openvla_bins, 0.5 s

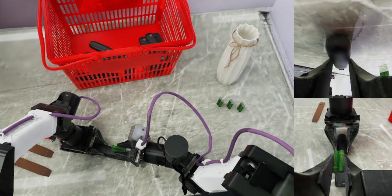R -81 147 790, -96 -17 22, 25 -87 42, 19. L -150 160 869, 32 47 82, 25 -88 41, 32. Camera 870, 0 -44 -90

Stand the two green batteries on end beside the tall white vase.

151 118 111 134 147 125 36 128 128 128 128 128 128 0
